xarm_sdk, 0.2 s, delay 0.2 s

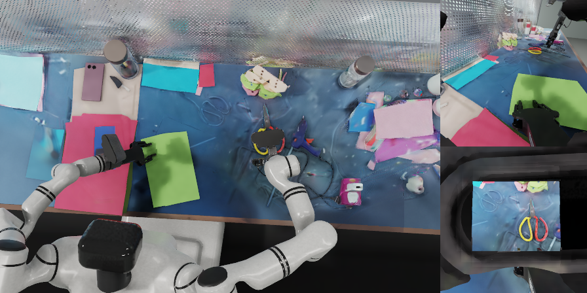R 335 -349 70, 13 6 -99, 24 -97 -3, 53. L 321 68 17, 36 -61 -71, -86 -52 0, 36. Camera 221 -205 1383, 11 1 -99, 13 -99 0
right.set_servo_cartesian([334.9, -348.6, 70.4, -178.6, -7.8, 14.0])
right.set_gripper_position(692)
left.set_servo_cartesian([321.0, 68.0, 17.2, 179.7, -45.0, -58.6])
left.set_gripper_position(466)

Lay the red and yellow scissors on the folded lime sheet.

right.set_servo_cartesian([341.5, -369.5, 68.3, -179.3, -8.5, 14.0])
right.set_gripper_position(701)
left.set_servo_cartesian([321.1, 67.9, 17.4, 179.7, -45.0, -58.6])
left.set_gripper_position(468)
